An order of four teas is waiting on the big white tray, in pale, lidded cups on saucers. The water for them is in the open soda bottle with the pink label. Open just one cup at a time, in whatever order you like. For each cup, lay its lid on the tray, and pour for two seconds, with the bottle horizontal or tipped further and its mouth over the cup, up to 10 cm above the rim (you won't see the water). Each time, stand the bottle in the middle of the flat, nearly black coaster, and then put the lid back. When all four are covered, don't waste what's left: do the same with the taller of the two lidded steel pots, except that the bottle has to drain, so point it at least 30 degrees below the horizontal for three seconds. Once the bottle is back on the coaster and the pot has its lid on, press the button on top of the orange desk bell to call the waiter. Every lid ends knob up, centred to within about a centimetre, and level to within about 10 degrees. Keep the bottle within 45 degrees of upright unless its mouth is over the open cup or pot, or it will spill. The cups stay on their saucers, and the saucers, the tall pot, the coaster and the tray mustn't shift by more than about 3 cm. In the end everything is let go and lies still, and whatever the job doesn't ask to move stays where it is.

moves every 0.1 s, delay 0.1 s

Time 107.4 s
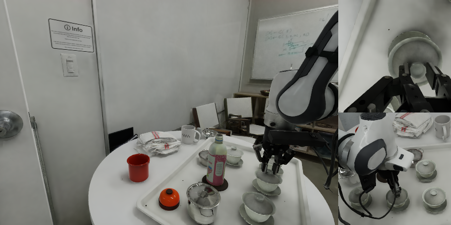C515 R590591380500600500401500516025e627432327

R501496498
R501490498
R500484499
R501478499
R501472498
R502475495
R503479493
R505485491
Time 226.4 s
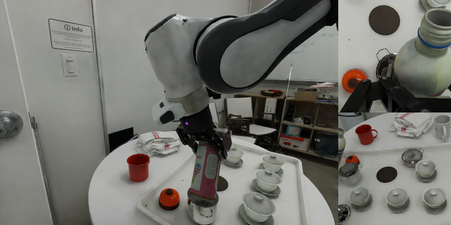C515 R530561355540588527578483440066e609450314

R510496526514498495490
R512503528515497495490
R517505534517497493490
R512507526514497495490
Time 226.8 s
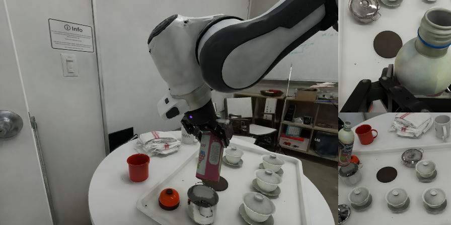C515 R535557365544582537577486438066e609449314

R511513527514497495490
R509518529515497494490
R510524534517497494490
R505524528515497495490
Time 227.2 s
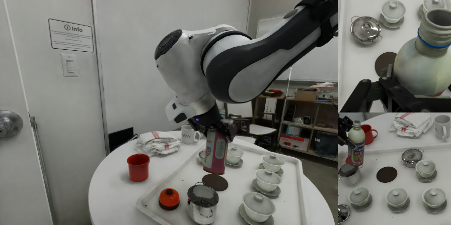C515 R542557375549575545576488436066e609449314

R504531527515496495490
R502535526515496495490
R501540528516495495490
R497536523514495496490
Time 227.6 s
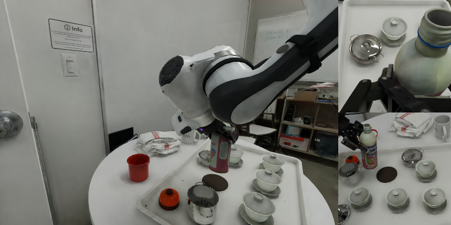C515 R549564385555565553574491434066e606455314

R493538519513494497490
R488537515511494498490
R485536512510494499490
R484534510509495499490
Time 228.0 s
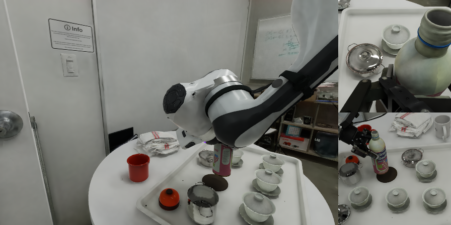C515 R553571390557559557574493433066e604461314

R483531509508495499490
R483526507507494500490
R482523505506494500490
R482522503505494500490
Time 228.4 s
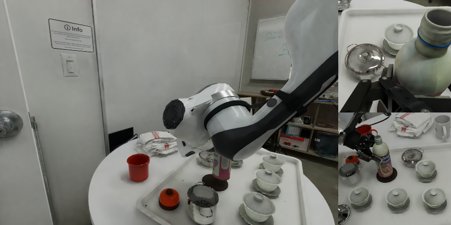C515 R553576392558555560574494433066e602466314

R482522502505495501490
R483523502505495501490
R484524502505495501490
R484523502504495500490
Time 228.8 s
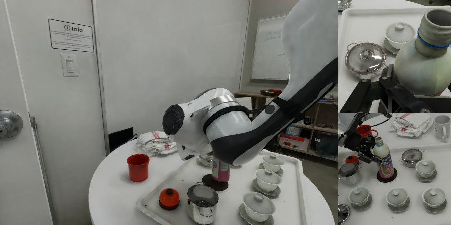C515 R553578393558555560574495433066e601468314

R483520502504494500490
R483518501504494501490
R483516501504495501490
R484514501503495501490
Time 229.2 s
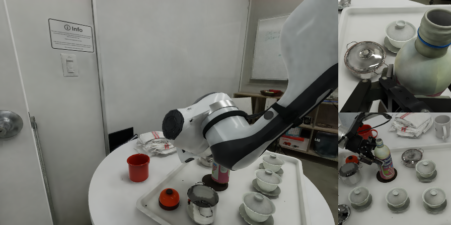C515 R553580393558554561574495433066e600470314

R484514501503495501490
R486514500503495501490
R490512498502497500490
R494507498
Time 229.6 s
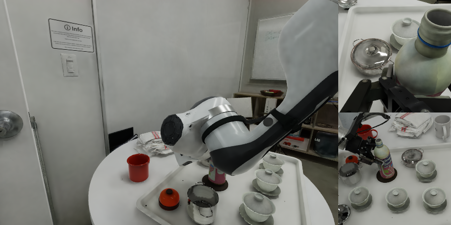C515 R550583393555552565577498436066e600473314

R497502499
hold
hold
hold
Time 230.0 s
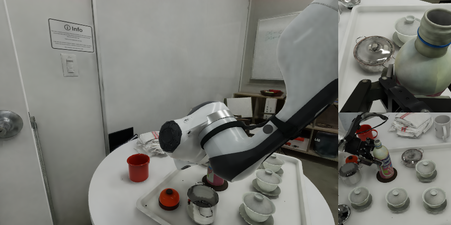C515 R549584393555551566578498437066e599475314

R502501500
R503501500
R502501500499501501518
R502502499499501501518
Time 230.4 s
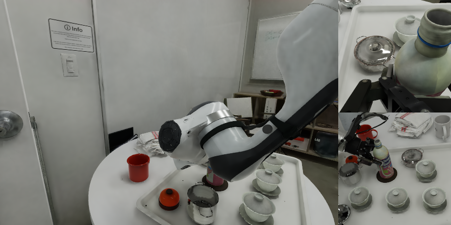C515 R548584393555552566578498437066e599475314

R502502499499500501518
R502501499499500500512
R496494492
R490488484
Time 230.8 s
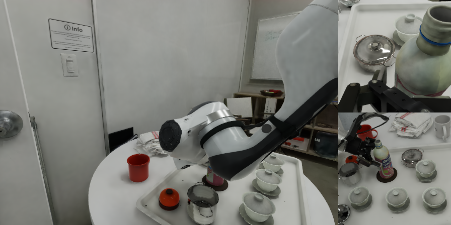C515 R548584393555553565577498437084e599475314

R485481472499500501500
R484475463498501501500
R491477468
R500480462495504503500
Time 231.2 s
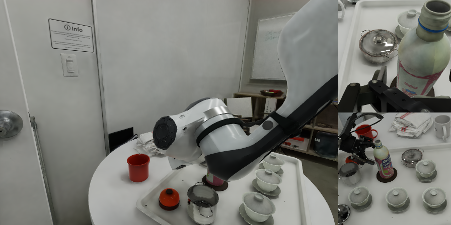C515 R543582388552555565578499438084e599474313

R509485458493505506500
R519489452489506510460
R526492447487506513460
R528493453488505511460
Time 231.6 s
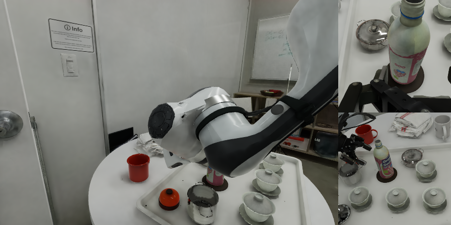C515 R541580376549564559576501435071e601466311

R532494451487505512462
R534497450486506512471
R533499454487505511481
R534501453486505512490
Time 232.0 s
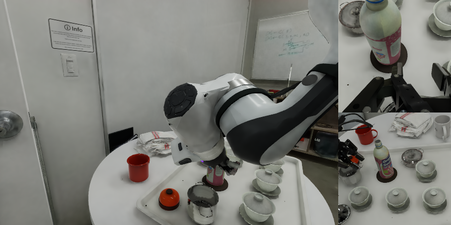C515 R545580364543576549573503432033e606454310

R534503451486506513500
R533503456487506512500
R533505455486506513500
R533507453486506513500
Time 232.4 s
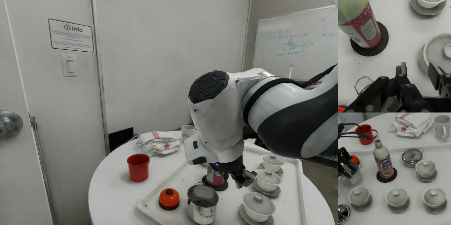C515 R548583354535585539570504429033e611446311

R532507458487505512500
R533509458487505512500
R532512457486506513500
R530510463488505511500
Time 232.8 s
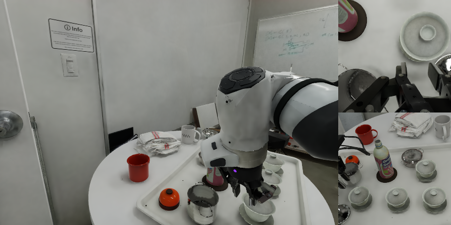C515 R553588341523594524566503425033e616439313

R530514463487506512500
R529515465487505513500
R527514469488505511500
R526514475490504509500
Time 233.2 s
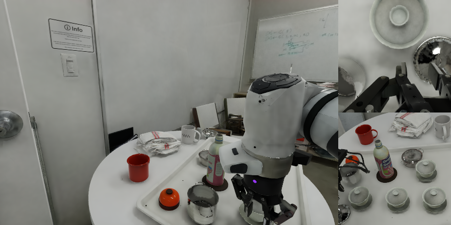C515 R556593332512598513563503422033e618437315

R522513480492503507500
R519512484493502506500
R517512486494502504500
R516512489495501503500
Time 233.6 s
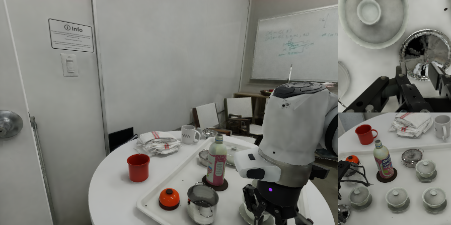C515 R560597326503600504559501419033e618438318

R514513492496500502500
R513513494497500502500
R513513495
R513513495
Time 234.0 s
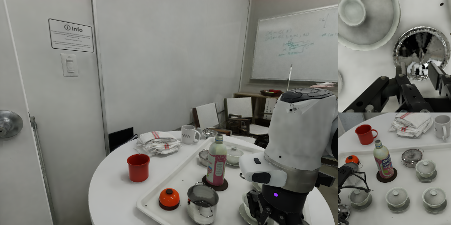C515 R560600324500600502558501418033e618439319

R513512495498499500500
R512509496
R512506497
R511504499
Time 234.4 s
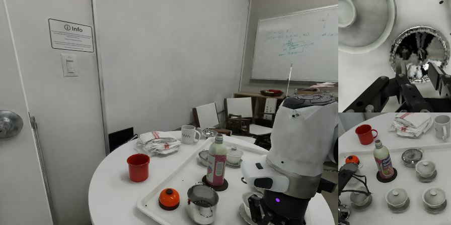C515 R561602323500600500558501418033e616441320

R511503499
R511503499
R511503499
R510502499
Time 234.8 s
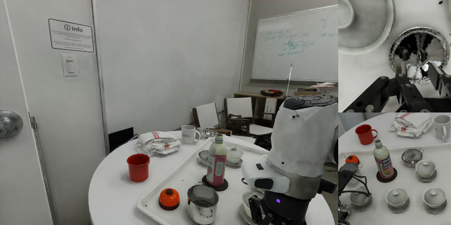C515 R561603323500600500558500418033e616441320

R508501500
R504500501
R502499502
R500499502
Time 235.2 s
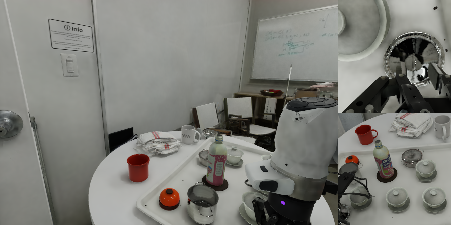C515 R564604322500600499559499419033e616441320

R500499502
R500499501
R500499501
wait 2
R501499503
R502499505
R502502505
R501505504
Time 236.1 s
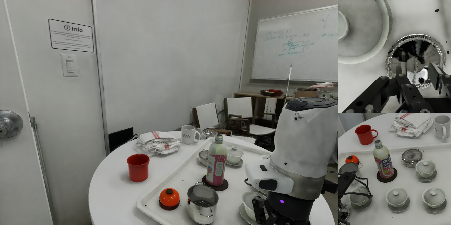C515 R564604323500600500558500419033e616441320

R501508502
R500510500
R500510499
R500508499
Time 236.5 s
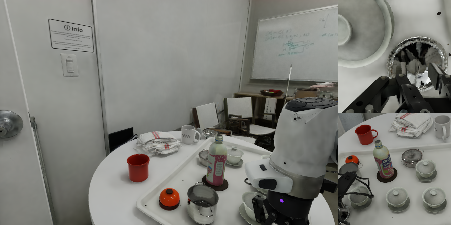C515 R564604324500600500558500419033e616441320

R499507500
R498505500
R498505500
R498505500
R498505500500500500466
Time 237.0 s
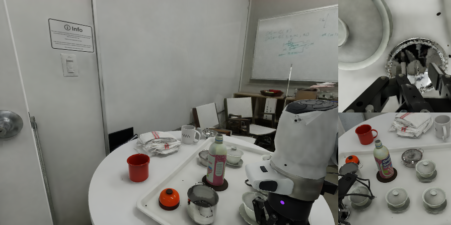C515 R565605324500600500558500419033e616442320

R498504500500500500466
R497503501500500500470
R497502501500500500479
R498501501500500500489
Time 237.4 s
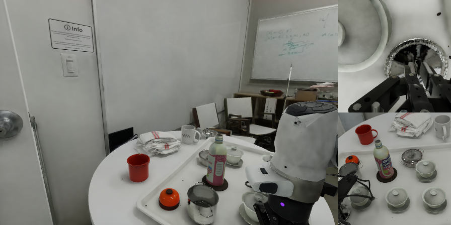C515 R565606324500600500558499419007e615442321

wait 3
R501499500
R502497500
R501489500
R501480500
R501465500
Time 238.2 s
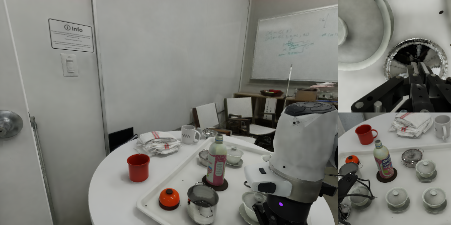C515 R564606324500600500558500419003e615442321

R502451499
R504455498
R509464498
R513476497
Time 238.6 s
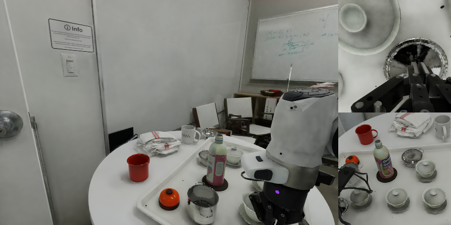C515 R561598325499600500558501419003e619438321

R514486495
R513490495
R511490495
R509490496
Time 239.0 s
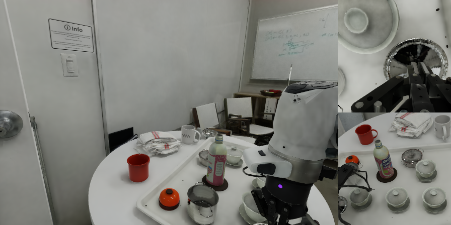C515 R562596325500600500558500419003e621435320

R506491498
R503493499
R501497500
hold
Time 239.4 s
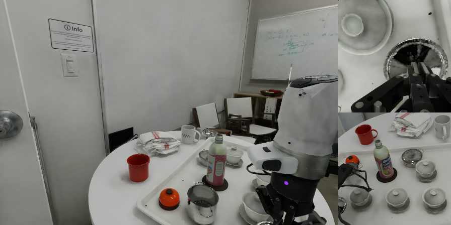C515 R564593324500600500558499419003e623433320

R499502500
R499503500
R498503500
R498503500
R498503500
R498503500
R498503500
R498503500
R489496497
R480488494
R465473491
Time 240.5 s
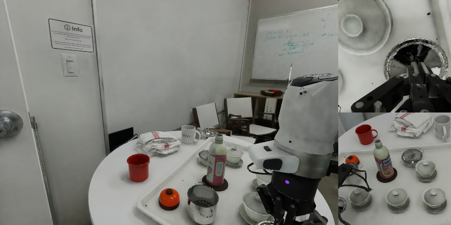C515 R564593324500600499558499419003e624432320

R454460490
R448450499
R446444509
R453452523
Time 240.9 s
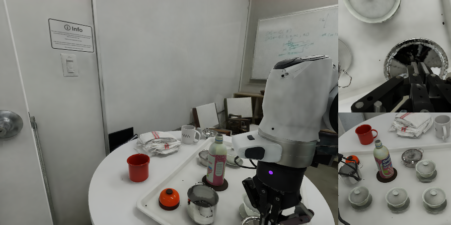C515 R550582321500600499558499419003e625431319

R461462532
R469474535
R474487538
R474497540
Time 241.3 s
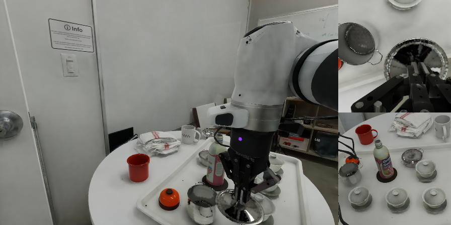C515 R540572329500600500558500419003e627430320

R473505542
R479508532
R480515532
R481521533
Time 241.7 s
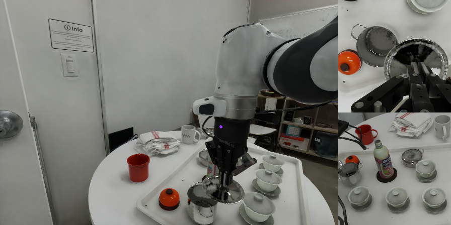C515 R534572341500600499558499419003e624434324

R480524537
R483521532
R485524527
R488524520
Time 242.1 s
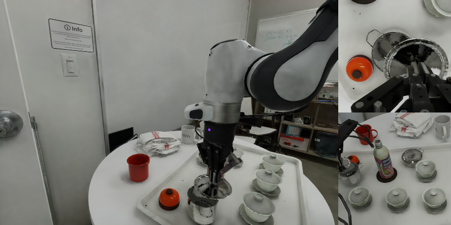C515 R531577348500600499558499419003e621439328

R489524516
R490522514
R491518513
R491512511
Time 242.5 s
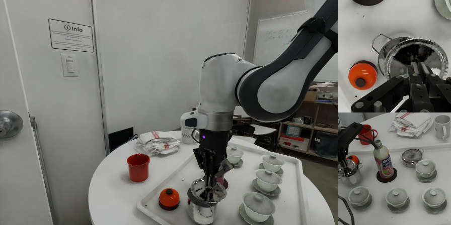C515 R530583352501600498558498419003e618444331

R492510510
R493510509
R494510508
R494512508
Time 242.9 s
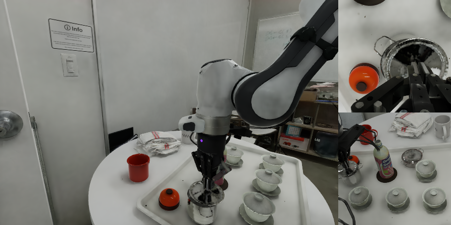C515 R529586353501600498558497419003e616447332

R494512508
R493511508502499502497
R493508508502499502497
R493505507503500502497
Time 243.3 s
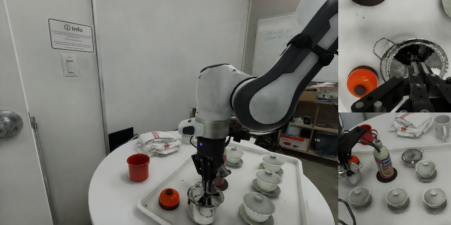C515 R529589353502600497558497419003e615448332

R493503507503500502497
R493502507503500502497
R494502507503500502497
R495502506
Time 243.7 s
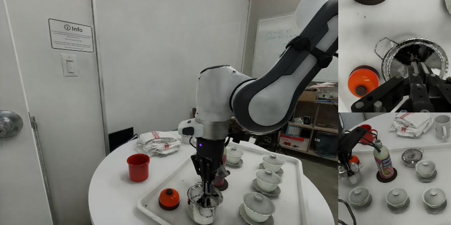C515 R529589354501600498558498419003e615449332

R497502504
R498501501
hold
hold
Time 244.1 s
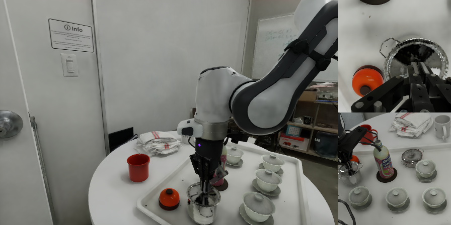C515 R528590355500600499559500419003e615449332

hold
hold
hold
hold
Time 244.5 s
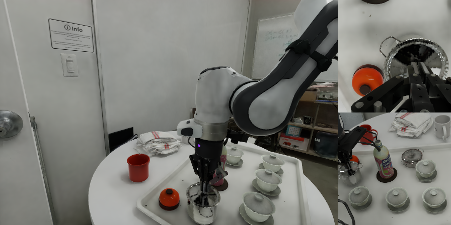C515 R527590355500600500558500419002e614450332

hold
hold
hold
R501500500499500500531
R501500500499500500531
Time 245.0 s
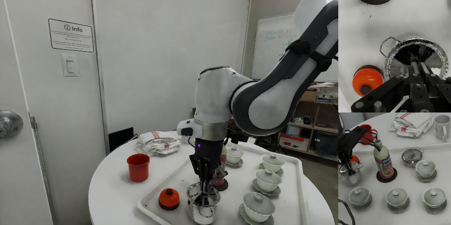C515 R527590355500600500558500419004e614450332

R501500500499500500529
R501500500499500500520
R495492502499500500510
R490485503
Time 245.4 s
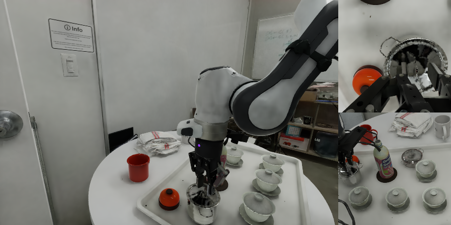C515 R527590355500600500558500419034e614450332

R479481507
R470480509
R462488511499499498466
R457498511498499498466
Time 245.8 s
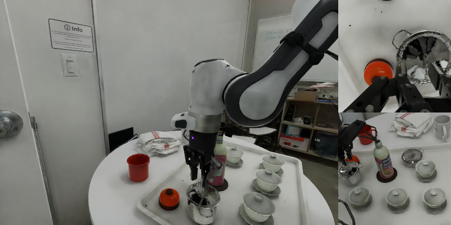C515 R520583358499600501558502418030e613451332

R457508510498499498469
R468512506498499499479
R472516504498498499488
R477517502
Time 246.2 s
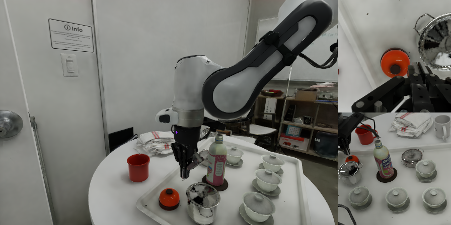C515 R512584362499600501557502418001e610458333

R478515501498498499500
R480513501
R482511500
R486508499
